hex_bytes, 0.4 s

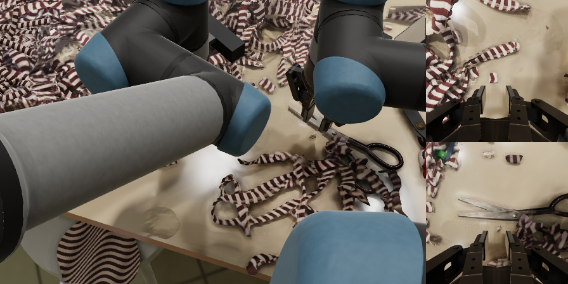R 171 712 486, 0 100 1, 78 0 -63, 24. L -41 716 492, 0 100 0, 66 0 -75, 28. Camera 768, 0 85 52, 100 0 0

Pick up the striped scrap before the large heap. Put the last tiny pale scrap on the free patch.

8077FA82E800800800B6F805805832800800800AC1
